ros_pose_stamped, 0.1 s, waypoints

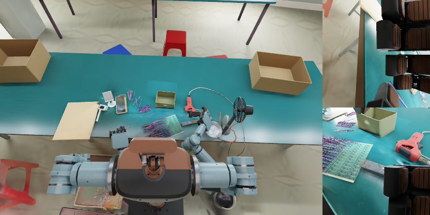R 468 -273 122, 31 75 -58, -46 65 61, 144, tips -79 -43 124, -125 -203 92, -100 -217 86, -14 -82 62, 5 -92 53. L 362 263 43, 40 42 -82, 70 43 56, 0, tips -71 86 96, -67 101 100, -38 88 76, -12 82 62, 8 92 53. Camera -156 -18 1219, 53 -1 -85, 0 -100 2
right_pose: {position: {x: 0.4685, y: -0.2728, z: 0.1220}, orientation: {x: -0.153, y: 0.876, z: 0.388, w: 0.242}}
right_gripper: {position: 0.1441}
right_thumb: {thumb_x: -0.0789, thumb_y: -0.0427, thumb_z: 0.1237}
right_index: {index_x: -0.1248, index_y: -0.2030, index_z: 0.0924}
right_middle: {middle_x: -0.1003, middle_y: -0.2166, middle_z: 0.0864}
right_ring: {ring_x: -0.0141, ring_y: -0.0815, ring_z: 0.0618}
right_little: {little_x: 0.0055, little_y: -0.0918, little_z: 0.0528}
left_pose: {position: {x: 0.3618, y: 0.2628, z: 0.0427}, orientation: {x: 0.447, y: 0.842, z: 0.290, w: 0.082}}
left_gripper: {position: 0.0000}
left_thumb: {thumb_x: -0.0713, thumb_y: 0.0861, thumb_z: 0.0962}
left_index: {index_x: -0.0669, index_y: 0.1013, index_z: 0.1001}
left_middle: {middle_x: -0.0375, middle_y: 0.0877, middle_z: 0.0764}
left_ring: {ring_x: -0.0120, ring_y: 0.0824, ring_z: 0.0617}
left_little: {little_x: 0.0083, little_y: 0.0920, little_z: 0.0535}

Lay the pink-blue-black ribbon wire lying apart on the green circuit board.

right_pose: {position: {x: 0.4710, y: -0.2740, z: 0.1248}, orientation: {x: -0.153, y: 0.876, z: 0.387, w: 0.243}}
right_gripper: {position: 0.1447}
right_thumb: {thumb_x: -0.0787, thumb_y: -0.0427, thumb_z: 0.1237}
right_index: {index_x: -0.1254, index_y: -0.2039, index_z: 0.0914}
right_middle: {middle_x: -0.1005, middle_y: -0.2170, middle_z: 0.0859}
right_ring: {ring_x: -0.0141, ring_y: -0.0815, ring_z: 0.0617}
right_little: {little_x: 0.0055, little_y: -0.0918, little_z: 0.0527}
left_pose: {position: {x: 0.3663, y: 0.2589, z: 0.0484}, orientation: {x: 0.445, y: 0.842, z: 0.289, w: 0.091}}
left_thumb: {thumb_x: -0.0719, thumb_y: 0.0856, thumb_z: 0.0969}
left_index: {index_x: -0.0672, index_y: 0.1021, index_z: 0.1006}
left_middle: {middle_x: -0.0376, middle_y: 0.0880, middle_z: 0.0769}
left_ring: {ring_x: -0.0120, ring_y: 0.0821, ring_z: 0.0611}
left_little: {little_x: 0.0083, little_y: 0.0918, little_z: 0.0528}
